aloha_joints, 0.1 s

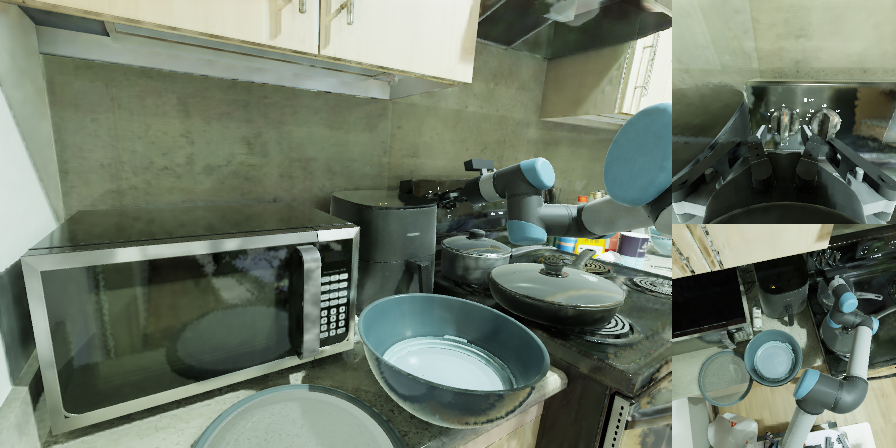R joints -212 -44 65 -177 -56 -14, 907 -237 283, 94 9 -34, 9 -100 0, 54. Camera 171 486 407, 88 -44 -21, -44 -90 3
[-3.692, -0.773, 1.139, -3.082, -0.974, -0.246, 0.63]

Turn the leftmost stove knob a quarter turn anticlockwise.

[-3.692, -0.774, 1.140, -3.083, -0.974, -0.246, 0.59]
